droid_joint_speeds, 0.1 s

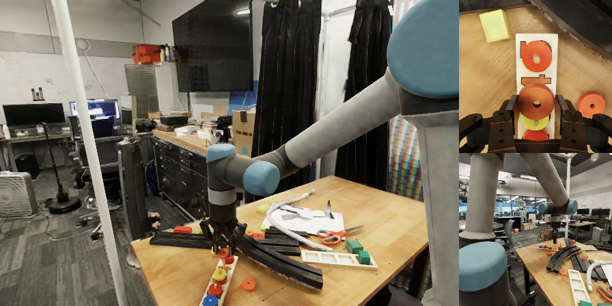R joints -176 -77 115 -128 -90 61, 492 172 86, 0 0 -100, -83 -56 0, 33. Camera 31 547 524, 73 -64 -25, -66 -75 -2

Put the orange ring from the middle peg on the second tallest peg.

[0.00, 0.00, 0.02, -0.02, 0.00, 0.00, 1.00]
